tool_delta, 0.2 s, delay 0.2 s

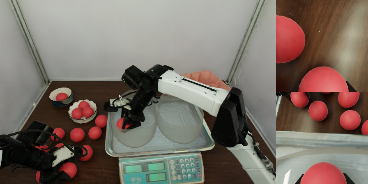R -53 525 436, -51 84 -20, -17 13 98, 49. L -255 629 309, 46 87 14, 30 0 -95, 57. Camera 657, 0 64 77, 100 0 0

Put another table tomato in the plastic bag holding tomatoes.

R501499497499500499498 L500500500500500500498
